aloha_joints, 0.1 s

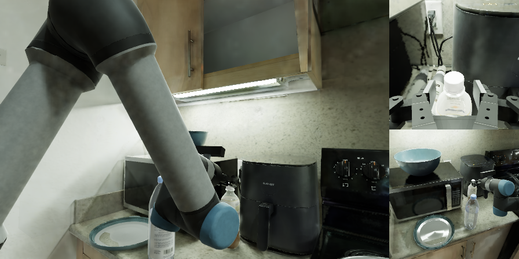R joints -206 -65 125 -218 -73 -7, 658 -93 223, 92 -13 -36, -14 -99 1, 45. Camera -25 -314 368, 89 45 5, 45 -89 1
[-3.595, -1.143, 2.183, -3.801, -1.281, -0.118, 0.53]

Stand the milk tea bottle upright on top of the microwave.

[-3.583, -1.105, 2.140, -3.796, -1.290, -0.113, 0.53]
